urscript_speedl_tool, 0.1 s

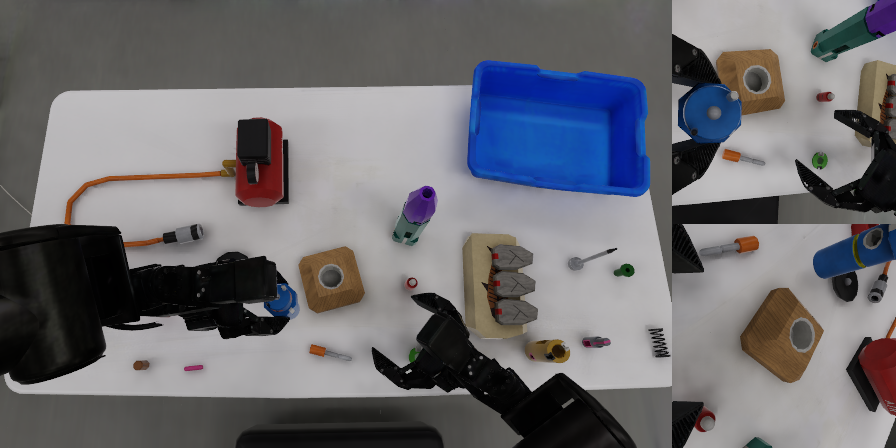R 85 808 52, -55 71 44, 63 0 78, 104. L -91 693 72, 50 87 4, 8 0 -100, 46. Camera 849, -1 96 27, 100 1 0

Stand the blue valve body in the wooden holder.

speedl(in_tool([0.000, 0.000, 0.000, 0.00, 0.00, 0.00]), a=5) # right
rq_move(0) # right
speedl(in_tool([0.065, -0.042, 0.027, 0.63, -0.08, -1.06]), a=5) # left
rq_move(169) # left
